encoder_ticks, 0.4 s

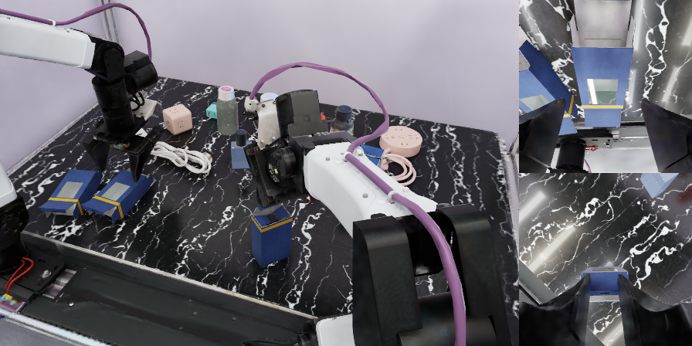R joints 34 59 42 -25 -12 -10, 225 -113 150, 49 58 -66, 77 -64 1, 30. L joints -16 92 64 -59 -1 -17, 245 232 81, 6 0 -100, 2 -100 0, 86. Camera -305 -324 651, 72 31 -63, 40 -92 0
2438,2725,2525,1768,1916,1936,30,1863,3100,2782,1376,2033,1859,86

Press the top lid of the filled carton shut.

2433,2725,2488,1752,1923,1927,29,1863,3100,2782,1376,2033,1859,86
